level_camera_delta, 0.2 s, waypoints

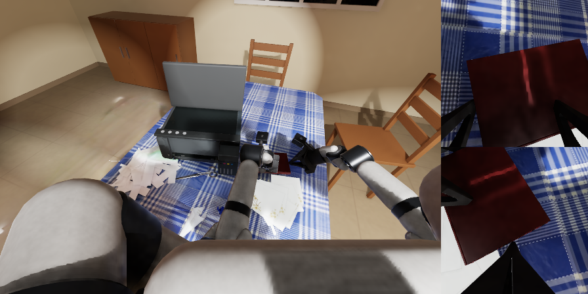R 295 571 475, -54 76 36, 54 -1 84, 0. L 172 570 474, 34 78 53, 92 -17 -34, 89. Base. Camera 633, 0 71 70, 100 0 0

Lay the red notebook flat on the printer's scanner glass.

R497464500499502500500 L498465500499500500499
